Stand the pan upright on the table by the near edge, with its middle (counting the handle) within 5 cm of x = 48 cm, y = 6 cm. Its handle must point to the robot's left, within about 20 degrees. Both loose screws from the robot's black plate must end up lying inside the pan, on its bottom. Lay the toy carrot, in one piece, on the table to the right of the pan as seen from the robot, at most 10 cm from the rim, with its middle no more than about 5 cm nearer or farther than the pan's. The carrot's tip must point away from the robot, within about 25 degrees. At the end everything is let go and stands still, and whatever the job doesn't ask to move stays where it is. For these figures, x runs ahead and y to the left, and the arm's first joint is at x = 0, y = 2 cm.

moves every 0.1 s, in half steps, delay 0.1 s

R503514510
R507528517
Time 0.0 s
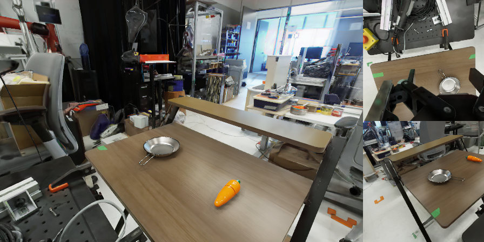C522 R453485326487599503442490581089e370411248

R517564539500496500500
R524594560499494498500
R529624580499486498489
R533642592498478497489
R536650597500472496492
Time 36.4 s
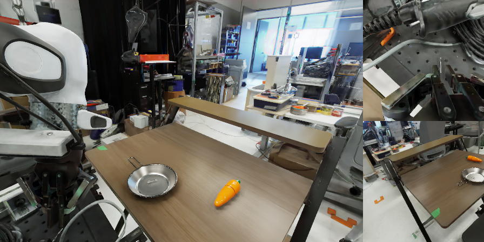C522 R443578311498594466400499503019e416411296

R493514483
R492514486
R493514488
R494512490
R493512492
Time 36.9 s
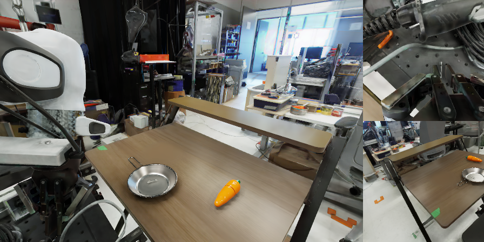C522 R443580309498594466400499503019e417412298

R493510492
R494508494
R495506496
R497504495
R498502497
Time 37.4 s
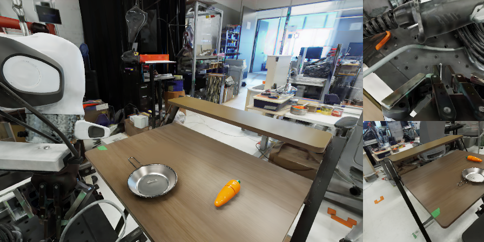C522 R442581309498594466400499503019e418413299

R498500497
hold
hold
R496500497
R496500497
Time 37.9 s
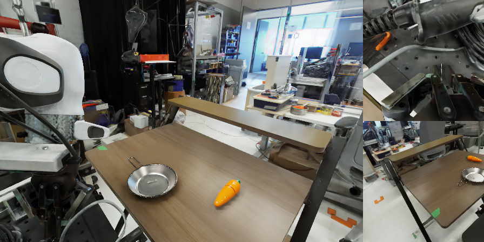C522 R442581309499594466400500504019e418413299

R496500497
hold
hold
hold
hold
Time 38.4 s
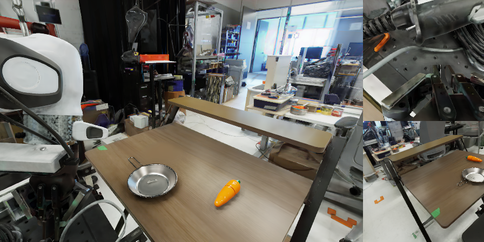C522 R442581308499594466400500504019e418413299

hold
hold
R500500500
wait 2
R500500500500498500481
R502500499500498500481
R500500500500498500485
R500500500500500500494
hold
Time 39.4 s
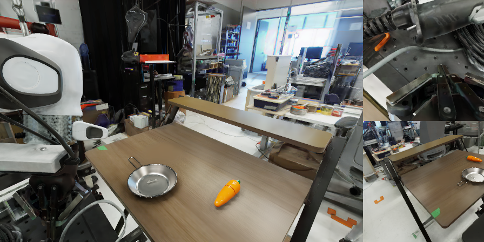C522 R442581308499594466400500504003e418413299

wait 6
R500488500
R500476500
R500446500
R500420500
R497410499
R493412499
R487434498
